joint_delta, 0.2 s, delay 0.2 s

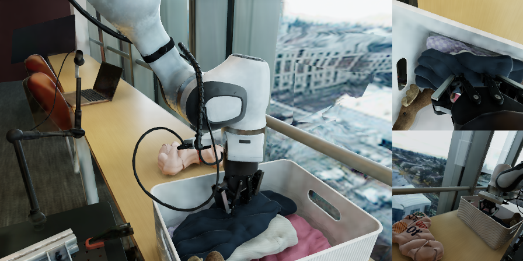R joints 14 28 -10 -118 6 144 73, 583 34 101, -2 -2 -100, 95 30 -3, 44. Camera 295 -420 527, 35 85 -39, 92 -38 0

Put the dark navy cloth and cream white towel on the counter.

R495496504489518519478457
